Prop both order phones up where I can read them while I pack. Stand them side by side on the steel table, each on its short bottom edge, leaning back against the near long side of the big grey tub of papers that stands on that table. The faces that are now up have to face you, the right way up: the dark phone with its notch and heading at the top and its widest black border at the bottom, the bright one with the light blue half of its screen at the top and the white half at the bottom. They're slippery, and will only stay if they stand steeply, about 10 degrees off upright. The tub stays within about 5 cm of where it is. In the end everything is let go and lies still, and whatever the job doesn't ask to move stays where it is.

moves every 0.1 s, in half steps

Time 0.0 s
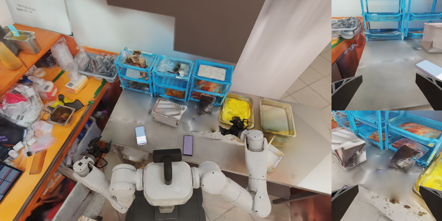C557 R599769398463559572589500545089e615755278 L394801383531529591595500468090e440793283

L509504505501506505500
L516508509501512510500
L532516521500528521500e447484479
L545520530499540530500e424476479
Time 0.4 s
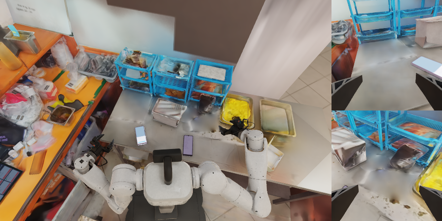C557 R599769398463559572589500545089e615755278 L399803387540531586589511455090e435792282

L550528526497548533500
L548526525498550531500
L546522529498550531500e411466523
L547518531498550531500e407456525
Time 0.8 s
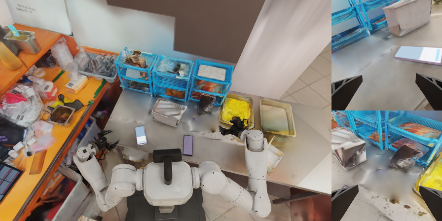C557 R599769398463559572589500545089e615755278 L410808392559543568563528428090e419786285

L546522524497552533500
L544520523500552532500
L542516527501550531500e436456555
L542514527501550531500e437450558
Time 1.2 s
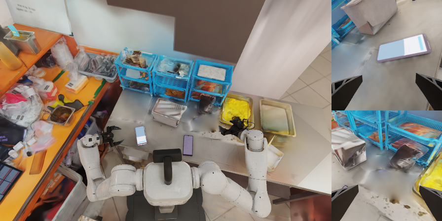C557 R599769398463559572589500545089e615755278 L420813396569557544524538411090e406779295

L539516520502550533500
L541514521504550533500
L543510522505550531500e476464569
L543510522505550531500e476458569
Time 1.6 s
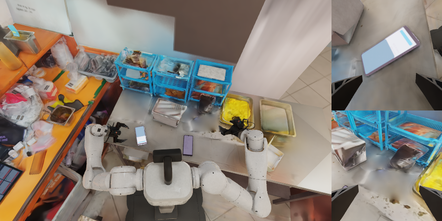C557 R599769398463559572589500545089e615755278 L429817399566572520482541411090e400772309

L536510518504550533500
L538508517504548533500
L540504518503548532500
L537504516502550533500e492436578
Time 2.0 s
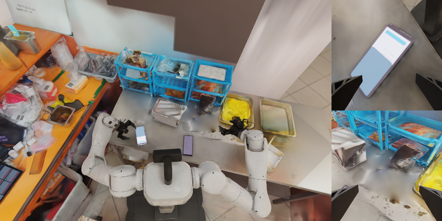C557 R599769398463559572589500545089e615755278 L438821401552586499443534425090e399763323

L533500519502552533500
L530496520500550532500
L537496519498550531500
L536496518498550531500
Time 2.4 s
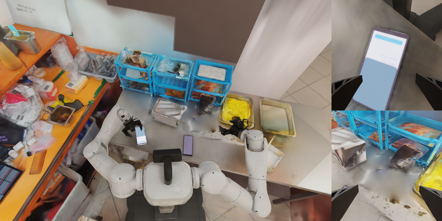C557 R599769398463559572589500545089e615755278 L445822403528594483414516451090e402751339

L528494519497546529500
L525494517497540526500
L517494514496528519500
L512494511498518511500e530464536
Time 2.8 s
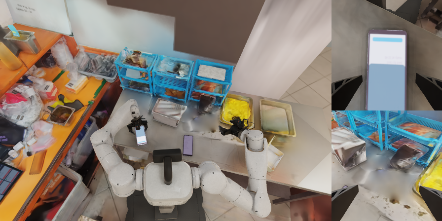C557 R599769398463559572589500545089e615755278 L449822405508596475404502474090e410742351

L503496506500508504500
L501496503
hold
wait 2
L503510499
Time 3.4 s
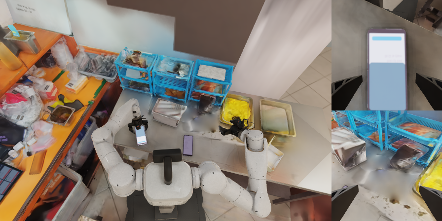C557 R599769398463559572589500545089e615755278 L450822406507597475403500476090e412739353

L506520497
L507532492
L506538490e508494507
L504536489e507486508
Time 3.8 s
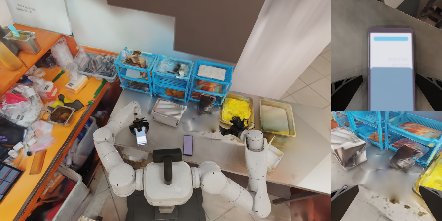C557 R599769398463559572589500545089e615755278 L451828404508596475403501476090e413740354

L497528494
L499518497
L500514496
L500508496e505482507
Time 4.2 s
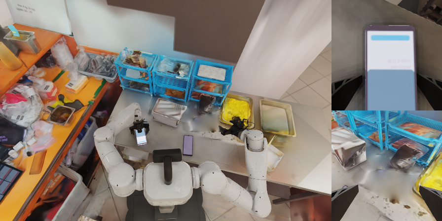C557 R599769398463559572589500545089e615755278 L451832403507597475403501476090e413739354

L499506497e504476509
L496498502501500503465
L499498502501500503465
L500500500500500500478
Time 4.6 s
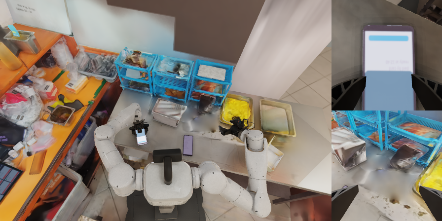C557 R599769398463559572589500545089e615755278 L451832403506597475403500476072e414736355

L500500500500500500483
L500500500500500500483
L500500500500500500483
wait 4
L505488503506502501490
L510476506510504503490
L521452516524510502490
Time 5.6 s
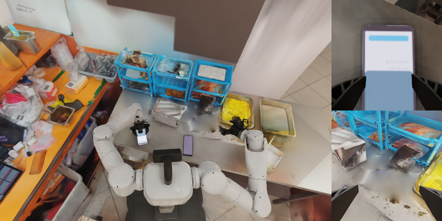C557 R599769398463559572589500545089e615755278 L453829404504598480402499478072e411735354

L524436526537516500490
L534434529546522496490
L535442532551522495490
L537452528554522494490
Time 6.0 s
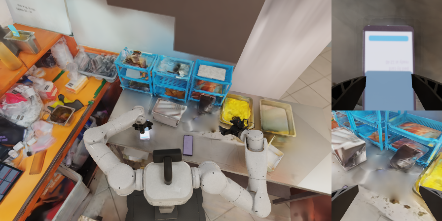C557 R599769398463559572589500545089e615755278 L460818411505599514400506494072e403730348

L537458528554522494490
L541466526551522495490
L539472525551520495490
L540478523551520495490
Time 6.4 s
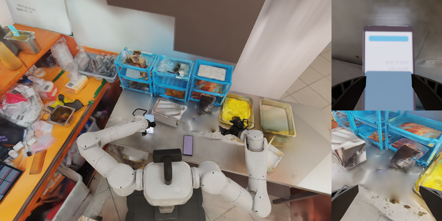C557 R599769398463559572589500545089e615755278 L468810419513585551401508512072e397732341

L540486518551520495490
L541496521551520495490e491540479
L541506521549520496490e499548486
L540520518542516494490
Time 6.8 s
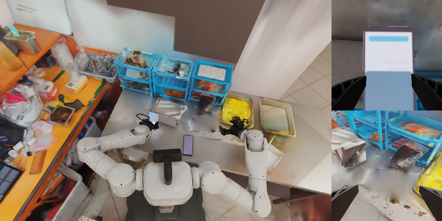C557 R599769398463559572589500545089e615755278 L477807425525559577404504528072e396739337

L536528521540514495490
L527528513526510499490
L518524506514506499490
L510508503507504500490
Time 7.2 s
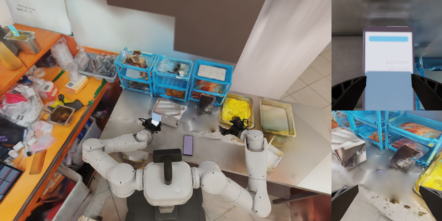C557 R599769398463559572589500545089e615755278 L481811428531544584406500534072e398745339

L502506501
hold
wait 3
L504498505
L504498509
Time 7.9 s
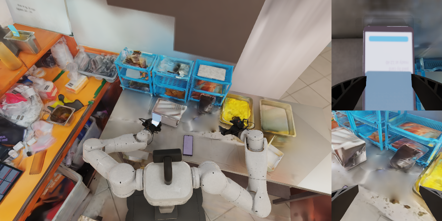C557 R599769398463559572589500545089e615755278 L482812428531544584406499535072e399745339

L505498512
L504496514
L505496512
L504496514
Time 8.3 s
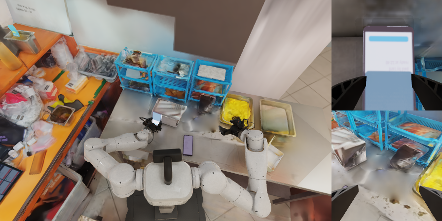C557 R599769398463559572589500545089e615755278 L482812430531544584406499535072e400745340

L504496514
L505496515
L506496513
L505496512
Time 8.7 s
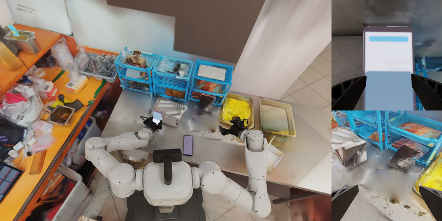C557 R599769398463559572589500545089e615755278 L483812432531544584406499535072e401746341

L502496508
L500496504
L499496502
L499496502
L499496502
L500500500
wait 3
R494506499501492498500 L500504500
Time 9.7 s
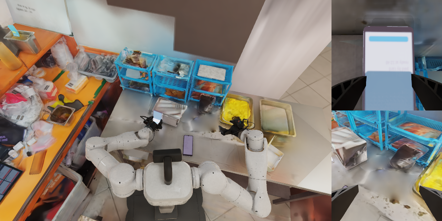C557 R598769398463558572589500546089e615755278 L483811433531544584406500535072e401746342

R487512499501484494500 L499510497
R472530496500470488500 L499510497
R458540492500456484500 L499510497
R457548491499450481500 L501506498500500500518
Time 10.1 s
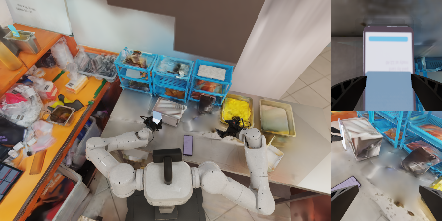C557 R592774397451561562574491567089e618750280 L483812433531543585406500535074e402746342

R456548493500448479500 L501504498500500500518
R454550492500448479500 L500506496499500502514
R452550491500446479500 L499506497
R455548490500446479500 L495500485
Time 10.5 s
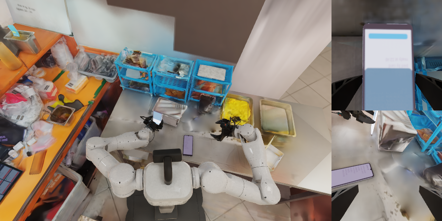C557 R582783395440568542540480589089e623742290 L483812433531543585406499535089e401746341

R457548491500448479500 L489492475
R458548489499448478500 L453480469497510501500
R456548488498446480500 L423470465495518501500
R458546489499444481500 L378468488492528507500
